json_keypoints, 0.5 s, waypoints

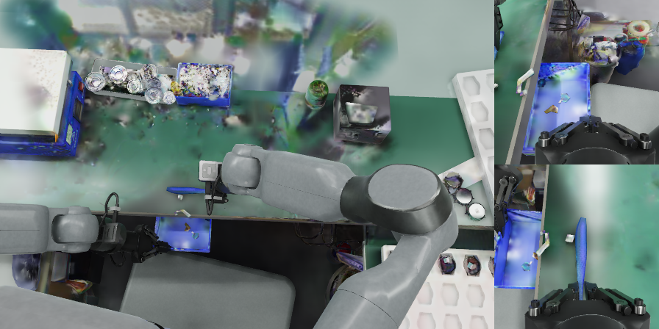R 406 26 11, 1 33 -94, 97 22 9, 11. L 248 87 -51, 12 -63 -77, -98 -19 0, 2. Camera 132 -136 1184, 30 7 -95, 23 -97 0
{"right": {"points": [404.7, -13.5, 124.4, 391.1, 22.5, 9.7, 421.3, 29.4, 12.5]}, "left": {"points": [234.2, 162.7, 41.2, 237.1, 85.0, -50.9, 259.2, 89.2, -51.0]}}

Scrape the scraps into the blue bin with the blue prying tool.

{"right": {"points": [360.0, -21.6, 123.8, 351.5, 14.5, 9.2, 371.0, 18.8, 10.9]}, "left": {"points": [234.3, 162.7, 41.4, 238.5, 85.4, -50.8, 258.2, 89.1, -50.9]}}
